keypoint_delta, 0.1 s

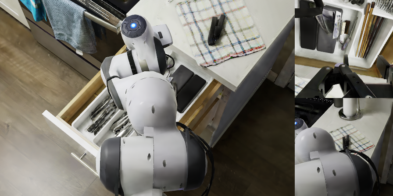R 11 1267 741, 13 96 26, -90 0 44, 52. Camera 1296, 0 90 43, 100 0 0

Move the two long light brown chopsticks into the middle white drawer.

R474515475496499505505498502
